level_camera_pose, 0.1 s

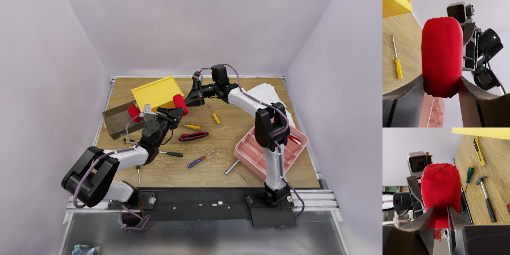R -29 646 501, -98 19 -11, 16 97 20, 16. L -47 655 464, 37 1 93, 18 -98 -6, 43. Camera 854, 0 87 50, 100 0 0
R493661375402519489516597520016 L488664366537501593518402494043

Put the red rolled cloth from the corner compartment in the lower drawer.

R493661375403519487516597520000 L488663367535501594518402494000
